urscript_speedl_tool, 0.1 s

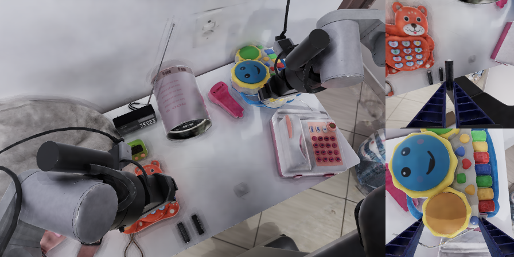R 233 667 363, -10 96 27, 96 3 27, 88. L -48 592 78, 38 91 18, 82 -42 39, 13. Camera 746, 0 93 37, 100 0 0

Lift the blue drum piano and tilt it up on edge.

speedl(in_tool([0.093, -0.012, -0.129, 0.00, -0.02, -0.01]), a=5) # right
rq_move(139) # right
speedl(in_tool([0.000, 0.000, 0.000, 0.00, 0.00, 0.00]), a=5) # left
rq_move(255) # left
